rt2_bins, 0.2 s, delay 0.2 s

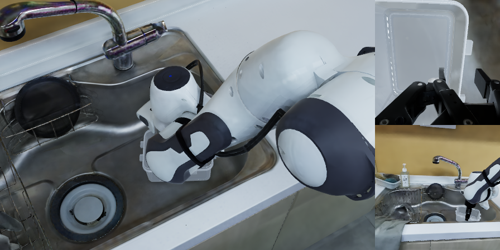R 598 70 172, 1 -3 -100, -88 48 -2, 44. Camera 91 341 1153, 50 -30 -81, -51 -86 0

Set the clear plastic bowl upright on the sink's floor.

0 128 128 128 128 128 128 127
